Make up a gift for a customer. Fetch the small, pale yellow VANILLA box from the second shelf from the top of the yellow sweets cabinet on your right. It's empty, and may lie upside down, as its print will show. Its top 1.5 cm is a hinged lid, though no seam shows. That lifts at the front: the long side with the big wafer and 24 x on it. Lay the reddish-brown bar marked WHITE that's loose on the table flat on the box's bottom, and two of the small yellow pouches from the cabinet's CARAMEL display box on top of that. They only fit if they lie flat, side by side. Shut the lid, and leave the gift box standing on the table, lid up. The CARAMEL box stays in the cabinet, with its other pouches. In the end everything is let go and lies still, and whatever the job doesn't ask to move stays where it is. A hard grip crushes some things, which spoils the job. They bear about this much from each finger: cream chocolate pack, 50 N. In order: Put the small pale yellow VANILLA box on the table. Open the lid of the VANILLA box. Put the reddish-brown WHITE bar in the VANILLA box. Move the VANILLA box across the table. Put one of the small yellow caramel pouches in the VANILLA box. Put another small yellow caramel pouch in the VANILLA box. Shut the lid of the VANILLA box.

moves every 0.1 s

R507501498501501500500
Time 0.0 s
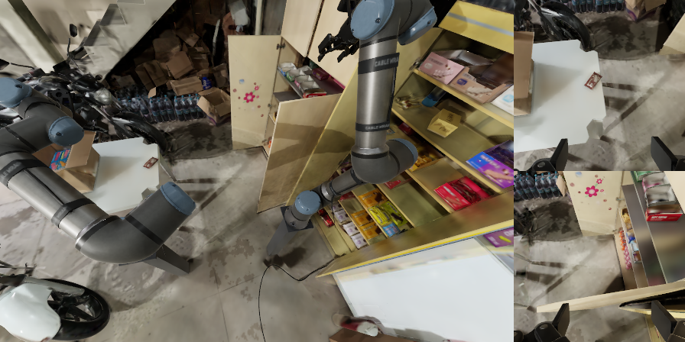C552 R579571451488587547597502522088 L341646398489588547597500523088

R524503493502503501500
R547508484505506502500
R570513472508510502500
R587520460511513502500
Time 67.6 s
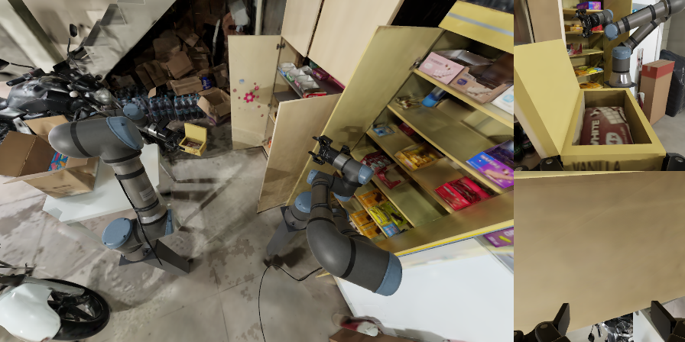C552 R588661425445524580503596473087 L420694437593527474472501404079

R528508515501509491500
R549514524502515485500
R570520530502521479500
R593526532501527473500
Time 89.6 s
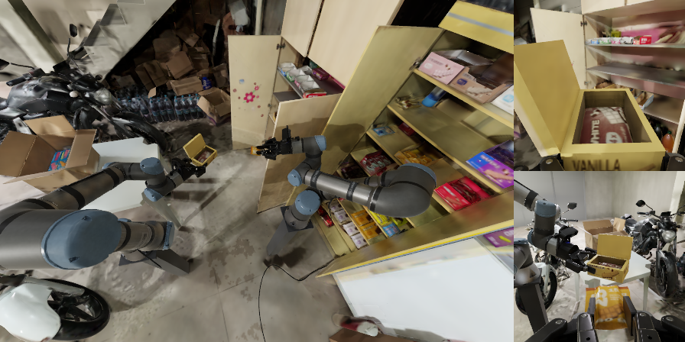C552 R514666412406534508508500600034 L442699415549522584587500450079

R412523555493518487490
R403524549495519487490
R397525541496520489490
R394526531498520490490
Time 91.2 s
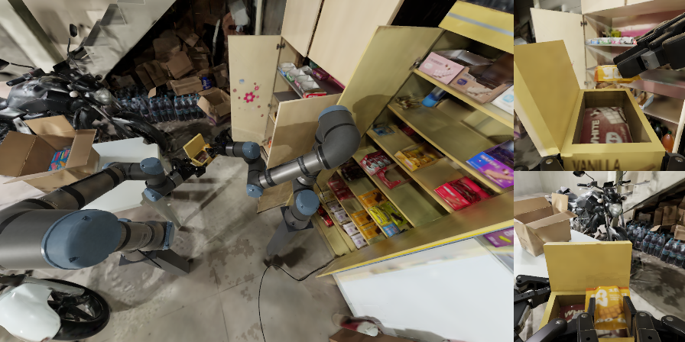C552 R450682424425549545550497587034 L442699415549522584587500450079

hold
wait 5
R497511502
R493530505498500499490
R491540506498501498490
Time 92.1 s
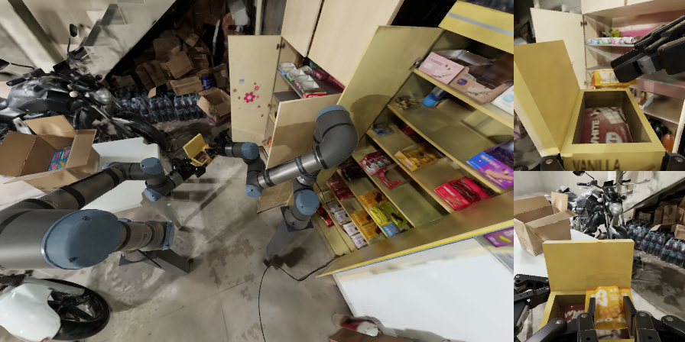C552 R449684424425549545550497587034 L442699415549522584587500450079

R493536505
R496526504
R498515502
R499508501
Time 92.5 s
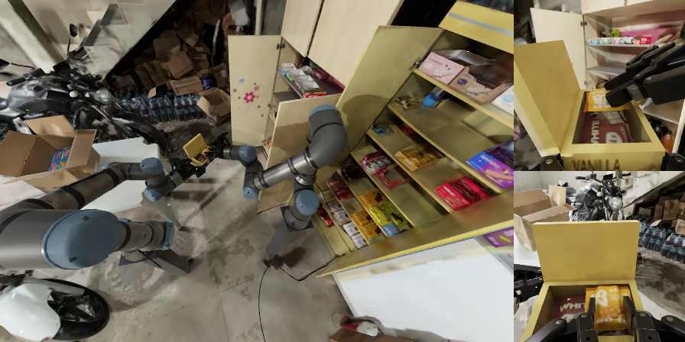C552 R447691425426551545550497586034 L442699415549522584587500450079

R500504501
R500502501
R501501500
hold
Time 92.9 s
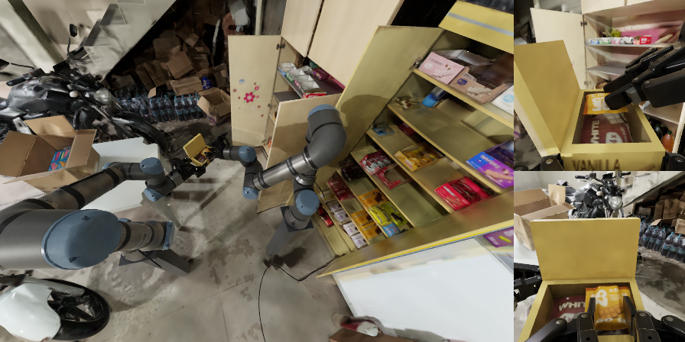C552 R447692425426551545551498586034 L442699415549522584587500450079

R501500500500500500514
R501499500500500500505
R500499500500499500505
R500499500500499500505
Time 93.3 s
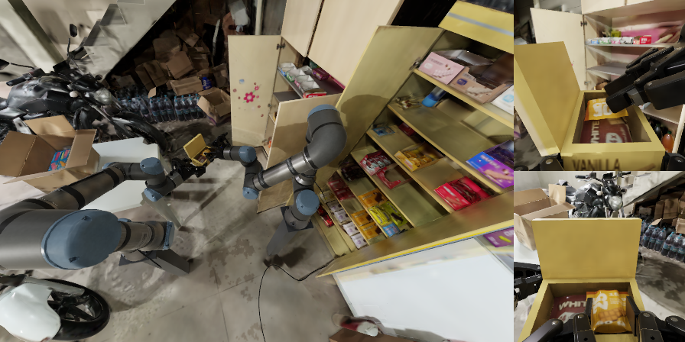C552 R448692425426551544550498586039 L442699415549522584587500450079

hold
hold
hold
hold
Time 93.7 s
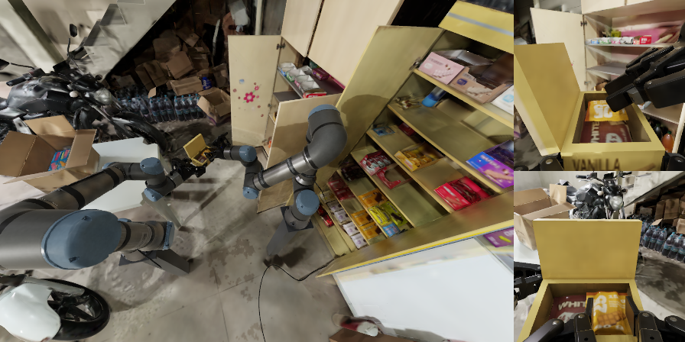C552 R448692425426551544550498587038 L442699415549522584587500450079

R501491498
R506474495
R508465494
R507469494
R505477495
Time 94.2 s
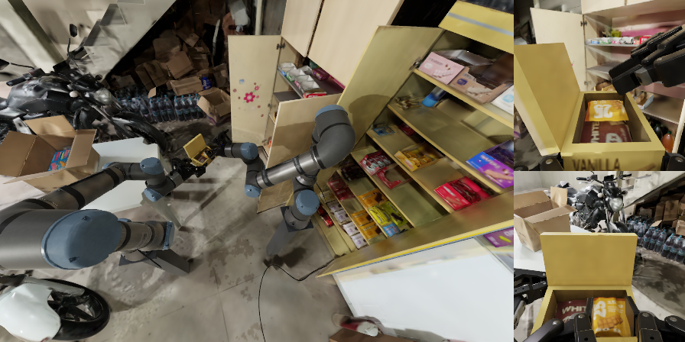C552 R449685424426551544550497587038 L442699415549522584587500450079

R503487497
R501493498
R500497499
hold
